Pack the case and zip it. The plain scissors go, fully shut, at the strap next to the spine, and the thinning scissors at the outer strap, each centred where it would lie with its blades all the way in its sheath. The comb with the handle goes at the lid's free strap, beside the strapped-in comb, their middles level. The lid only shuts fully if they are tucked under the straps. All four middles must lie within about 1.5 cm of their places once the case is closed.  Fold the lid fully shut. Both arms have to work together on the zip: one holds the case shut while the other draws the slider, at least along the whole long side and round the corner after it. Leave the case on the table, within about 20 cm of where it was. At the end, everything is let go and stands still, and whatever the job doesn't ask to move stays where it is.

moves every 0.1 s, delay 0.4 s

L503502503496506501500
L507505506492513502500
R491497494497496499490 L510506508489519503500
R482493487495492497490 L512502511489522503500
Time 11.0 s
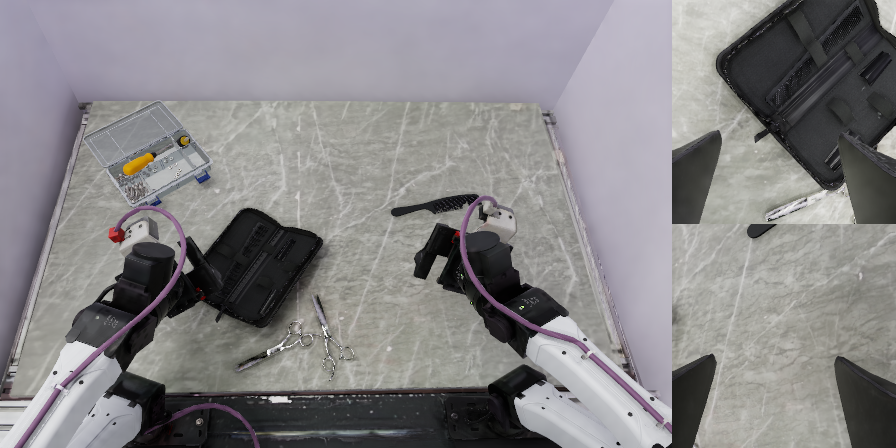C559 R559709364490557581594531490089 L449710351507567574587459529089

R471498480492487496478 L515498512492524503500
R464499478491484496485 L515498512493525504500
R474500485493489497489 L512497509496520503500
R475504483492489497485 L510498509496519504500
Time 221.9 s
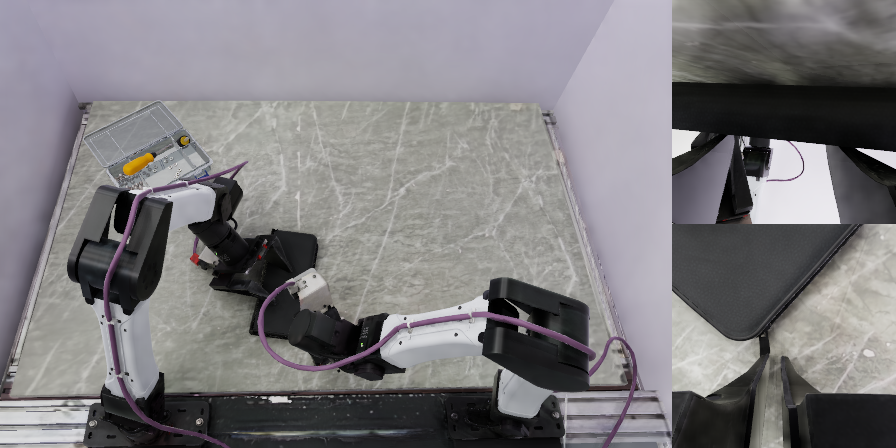C559 R500736337458573553580503560009 L484731359553582477537502593070

R496495516503464501493 L468553480491501524500
R496496517503464501493 L468554481492501524500
R495496520502468501493 L469554481492501524500
R495496524502472501493 L469554481492501524500
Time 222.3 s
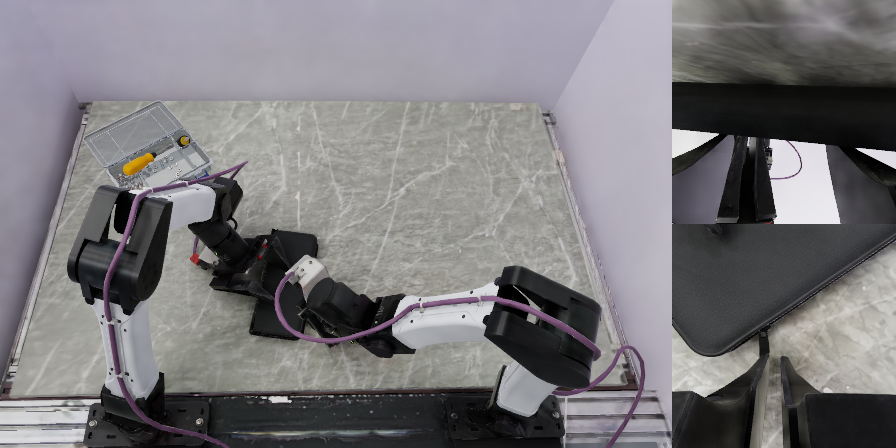C559 R501736345447573543563501577008 L484731359553582477537502593070

R495496526502477501493 L468554481491501524500
R495496526502479502493 L468554481491501524500
R495496527502482502493 L468554481491501524500
R495496528502483503493 L469553480491501524500
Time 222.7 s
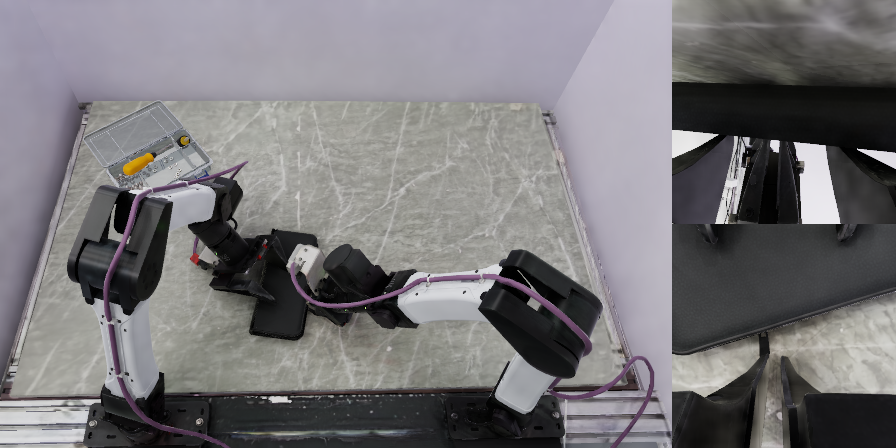C559 R501736354436572525537501593008 L484731359553582477537502593070

R495496529503485504493 L469553480491501524500
R495496530503487505493 L469554480491501524500
R496496532503489506493 L469554481491501524500
R496496534503490506493 L469554481491501524500
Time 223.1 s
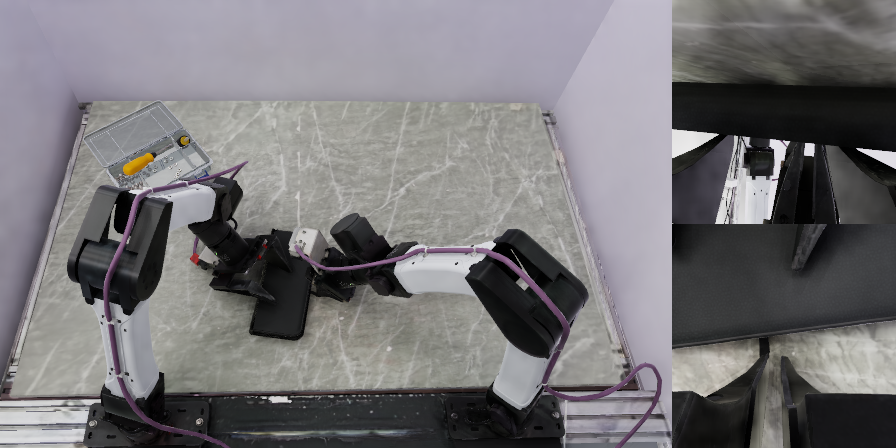C559 R500736363432572516523501597008 L484731359553582477537502593070

R497496534503490507493 L469553481491501524500
R497496534503490507493 L468553481491501524500
R498496533503490507492 L468553480491501524500
R498496533503489507492 L469554480491501524500
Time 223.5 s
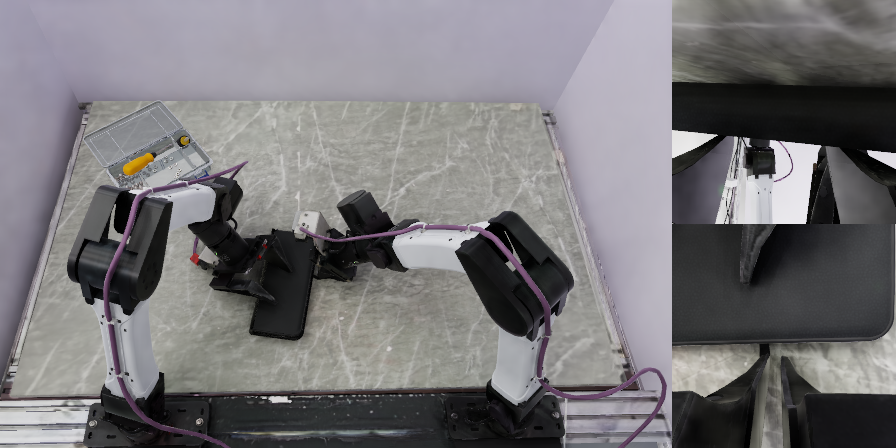C559 R500736372427568509514502599008 L484731359553582477537502593070

R498496529503485508492 L469554480492501524500
R498496526503481508492 L469554481492501524500
R495495521503478507493 L469553481492501524500
R493495516503476506492 L469554480491501524500
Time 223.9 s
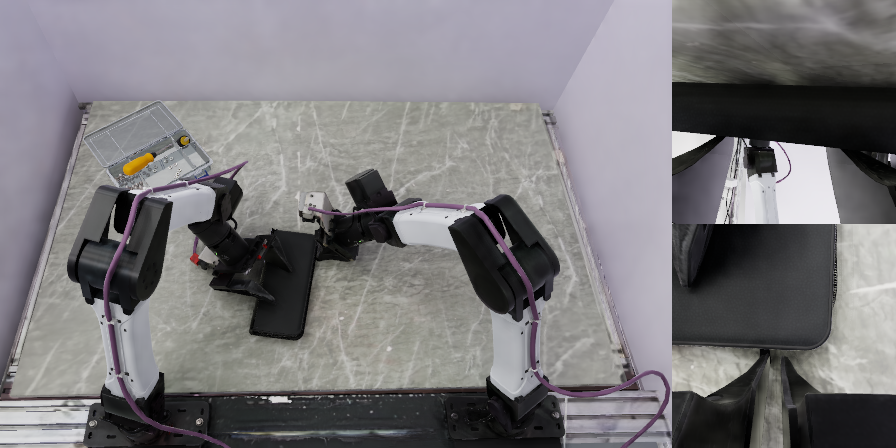C559 R500736381423564505508502600008 L484731359553582477537502593070

R490494509502478505492 L469554480491501524500
R489494505502480504492 L469555480491501524500
R487494502501484504492 L469554480491501524500
R484493501500486504492 L469554480491501524500
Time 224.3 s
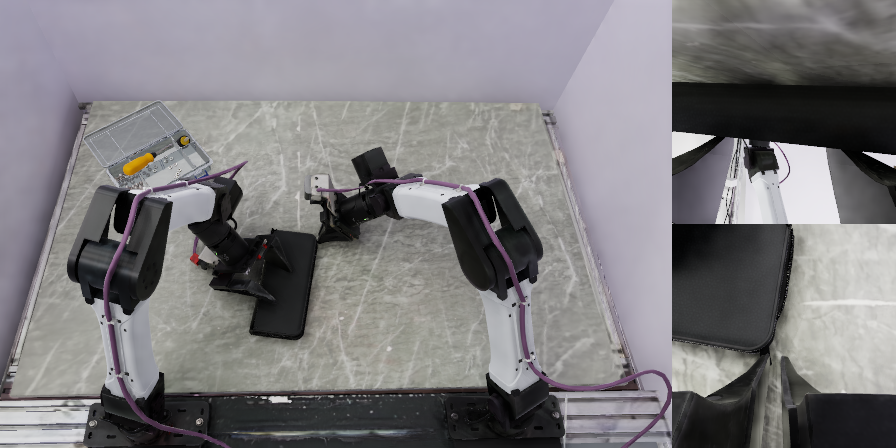C559 R498736391418557491491502600008 L484731359553582477537502593070

R480493501500488504492 L469554480491501524500
R476492500499490504492 L469554480491501525500
R472492500500492503492 L469554480491501525500
R471492502500494504492 L469554480491501525500
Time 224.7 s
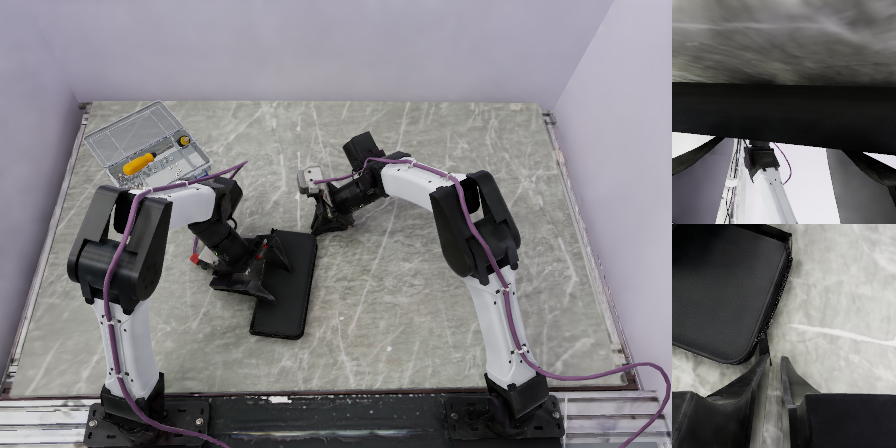C559 R494736393419554479476502597008 L484731359553581477537502593070

R467492501501495504492 L468555480491502525500
R466492501501495505492 L468555480491502525500
R465492501502496505492 L468555479491502525500
R464492501502496505492 L468554478491502525500
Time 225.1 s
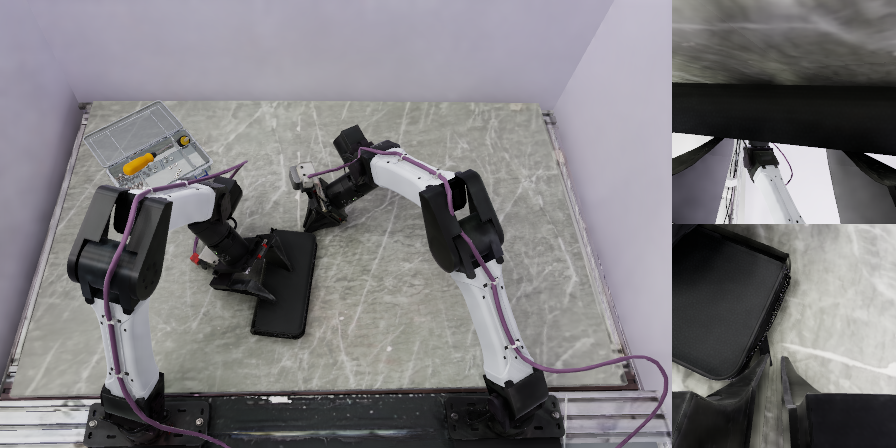C559 R490736394420552471469506595008 L484731359553581477537502593070

R471492500502497504492 L468554478491502525500
R473492500502497504492 L468555478490502525500
R475492500502498503492 L468555478490501525500
R474492501502498504493 L468555478490501525500
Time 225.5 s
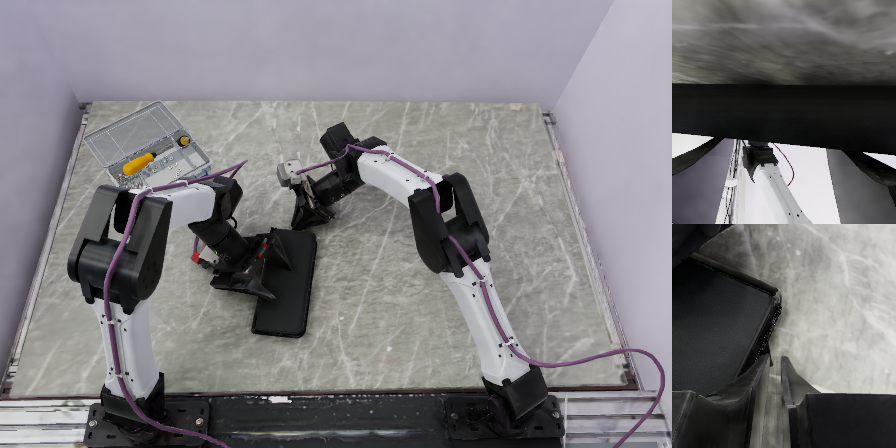C559 R483735394420549467466507594008 L484731360554581478537501593070

R477492500503498503493 L468554478490502525500
R479492501503498503493 L467555477490502525500
R479492501503498503493 L467555477490502525500
R478492501503498503493 L467554477490502525500
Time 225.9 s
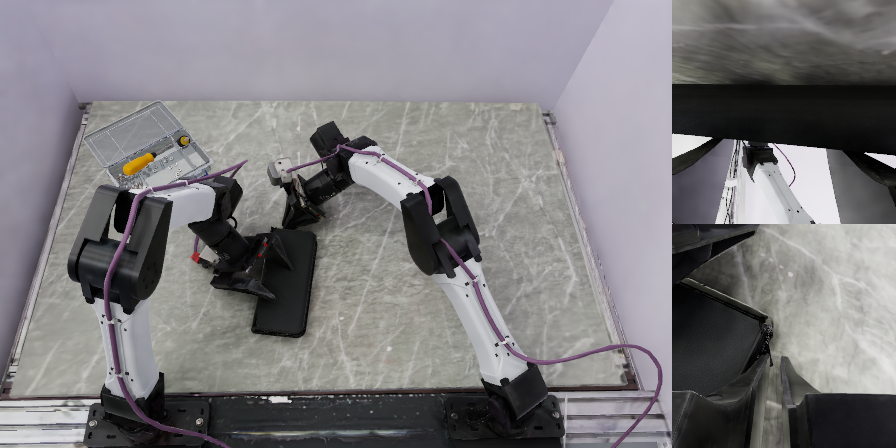C559 R479735394419548466465508593008 L484731360554581478537501593070

R478492501503499503493 L467554477490502525500
R480492501503499503493 L467554477490502525500
R482492501503499503493 L467554477490502525500
R484492501503499503493 L467555477490502525500
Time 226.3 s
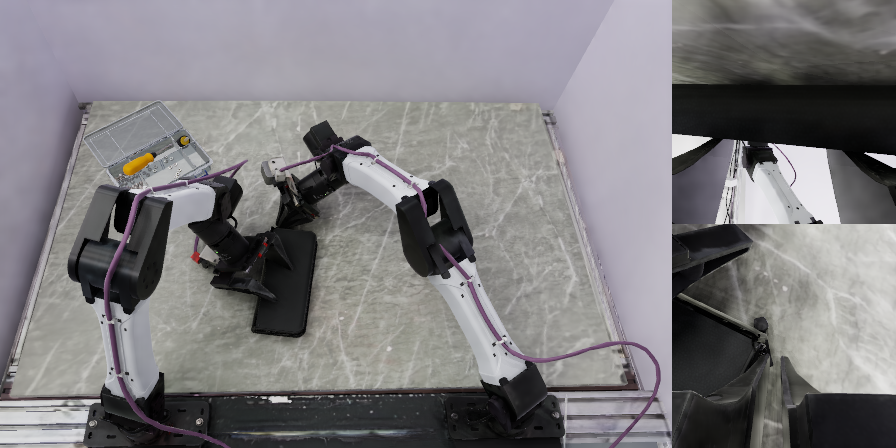C559 R475735394419547465464508593008 L485731360554581478537501593070

R485492501504499503493 L467555477490502525500
R485492501504498504493 L467554477490502525500
R486492501504498504493 L467554477490502525500
R485492500504498504493 L468554477490502525500
